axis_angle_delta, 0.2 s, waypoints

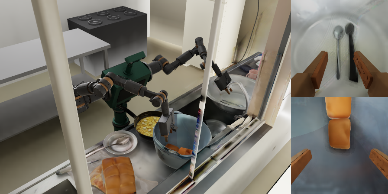R 662 -136 161, 15 7 -99, 42 -91 0, 72. L 610 601 117, 59 22 -78, 18 -97 -14, 32. Base. Head 0 50. Camera 1385 -982 1188, -61 56 -56, 67 74 0

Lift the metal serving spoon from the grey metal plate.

right position: -0.9 -0.4 5.3
left position: -1.1 -2.3 4.6; rotation: -0.06 0.23 -0.97 2.7; gripper: 3.2
base: 0.0 0.0 0.0
